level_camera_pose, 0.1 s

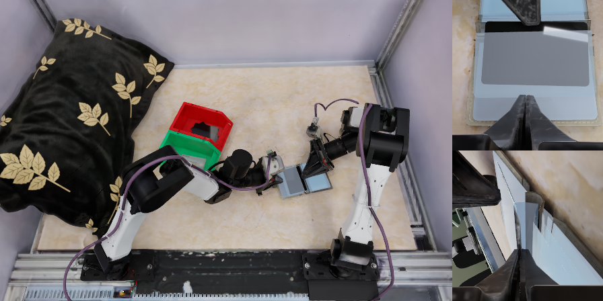R 208 931 440, -87 46 -19, 45 89 9, 1. L 130 930 419, 92 33 21, 22 2 -98, 0. Camera 953, -4 87 49, 100 4 0
R552733360413546481545589509001 L532733355592533521522502402000

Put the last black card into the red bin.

R554729361413547484546588510000 L531735354591537521522500402000
